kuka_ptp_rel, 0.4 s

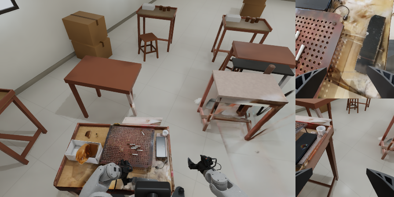R joints -6 21 -30 -133 73 8 -12, 359 -304 157, 78 23 -58, 26 -96 -3, 89. L joints 113 -49 -89 -140 27 45 -71, 267 132 102, 29 -42 -86, -94 -28 -18, 79. Camera -64 22 1205, 68 2 -74, 4 -100 2

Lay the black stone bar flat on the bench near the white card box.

R: GRIP(89.1)
L: PTP_REL {A1 -4.01, A2 1.87, A3 6.82, A4 -0.01, A5 2.82, A6 0.97, A7 -1.25}
L: GRIP(73.0)
